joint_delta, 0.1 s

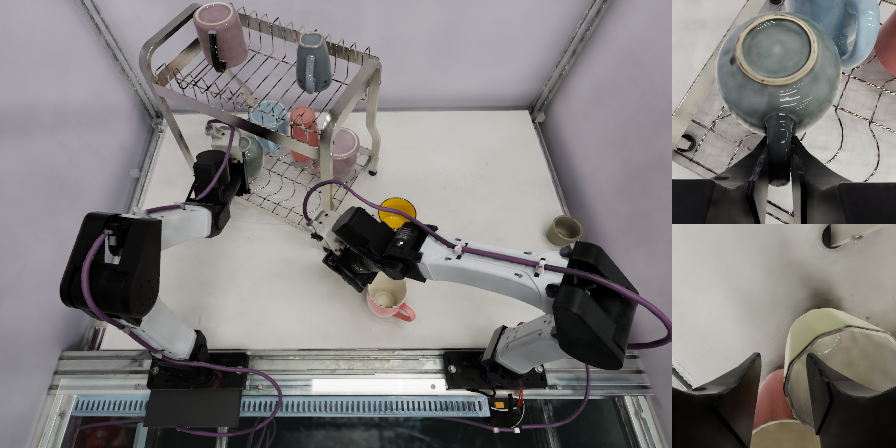R joints 58 86 57 -29 1 0, 188 -16 95, 31 44 -84, 84 -54 3, 39. L joints -9 96 43 28 -6 -1, 450 254 105, 92 -3 -40, -5 -100 -4, 15. Camera -126 2 848, 50 2 -87, 0 -100 -2

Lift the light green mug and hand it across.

R500500500500500500461 L500500500496501500523
